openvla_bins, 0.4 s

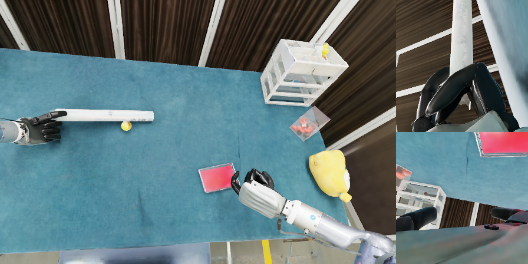R 152 118 658, 7 -36 93, -100 -3 6, 64, tips -9 90 123, -20 142 139, -23 80 86, -37 79 75, -49 78 59. L -414 -52 729, 58 -72 37, -41 14 90, 35, tips 25 91 113, 45 123 134, 40 80 83, 47 80 63, 64 78 55. Camera 753, 19 -47 -86

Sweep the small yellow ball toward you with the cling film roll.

128 128 128 128 128 128 167 128 128 128 128 128 128 128 128 128 128 128 128 128 128 128 129 134 125 126 133 135 0 128 128 128 128 128 128 128 128 128 128 128 128 128 128 128
